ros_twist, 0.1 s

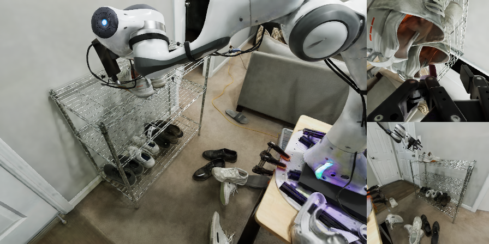R 800 201 323, 50 -62 -60, 66 -17 73, 37. Camera 204 665 650, 43 -57 -69, -79 -61 1

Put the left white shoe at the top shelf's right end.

twist: {linear: {x: 0.089, y: 0.033, z: -0.076}, angular: {x: 0.21, y: 0.00, z: 0.22}}
gripper: {position: 0.037}
